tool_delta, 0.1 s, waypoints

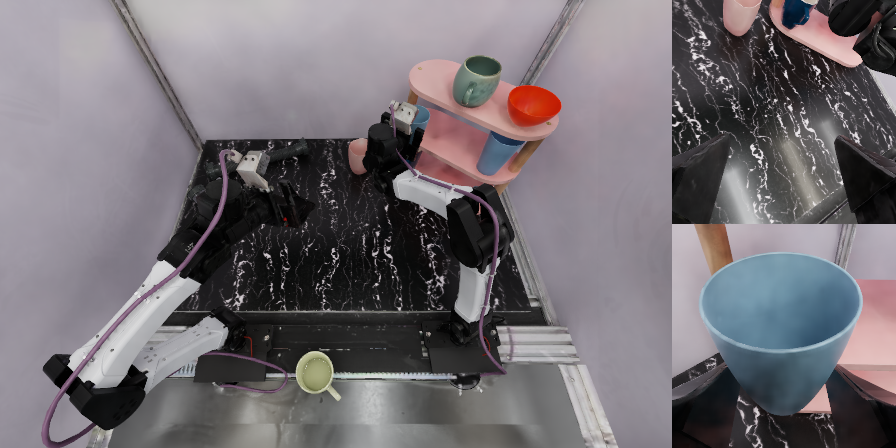R 202 592 645, 63 0 78, 78 -1 -63, 68. L -101 544 380, 56 29 78, 81 -41 -43, 87. Camera 855, -1 86 51, 100 2 0

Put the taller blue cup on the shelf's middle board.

R498501506500500499479 L500500500
